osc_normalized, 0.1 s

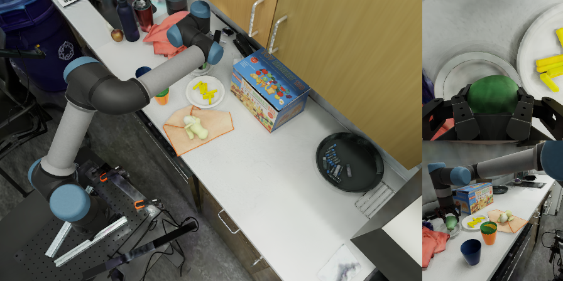R 799 103 56, -1 0 -100, -86 -51 1, 55. Camera 106 -534 1120, 34 29 -89, 64 -76 0

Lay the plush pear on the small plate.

[0.019, 0.001, -0.030, 0.000, 0.000, 0.000, 0.65]
